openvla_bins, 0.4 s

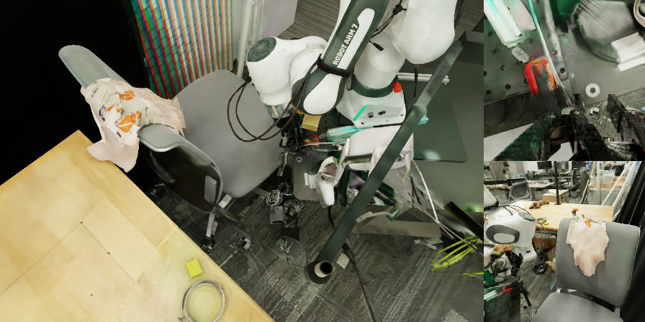R 163 -50 901, 37 53 76, -34 84 -42, 31. Camera 686, 1 -46 -89

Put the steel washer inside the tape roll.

128 128 128 128 128 128 89
